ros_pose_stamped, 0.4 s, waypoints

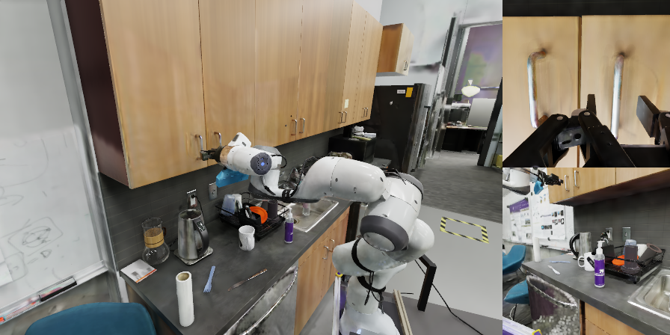R 637 -25 721, 83 -55 -9, 55 84 -1, 45. Camera 160 821 951, 31 -90 -30, -95 -33 0
pose: {position: {x: 0.6371, y: -0.0254, z: 0.7210}, orientation: {x: 0.208, y: 0.708, z: -0.196, w: 0.646}}
gripper: {position: 0.0449}

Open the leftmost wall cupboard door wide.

pose: {position: {x: 0.6755, y: -0.0424, z: 0.7285}, orientation: {x: 0.205, y: 0.705, z: -0.188, w: 0.652}}
gripper: {position: 0.0456}
